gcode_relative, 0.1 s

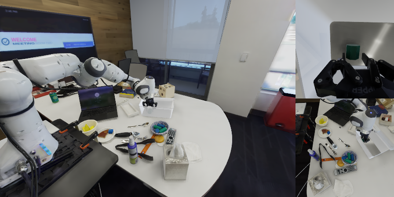R 760 -137 38, 12 7 -99, 36 -93 -2, 53. Camera -55 -627 654, 75 47 -46, 52 -85 -2

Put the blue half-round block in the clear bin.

G91 G1 X0.0 Y0.0 Z0.0 A0.0 B0.0 C0.0 S53.8
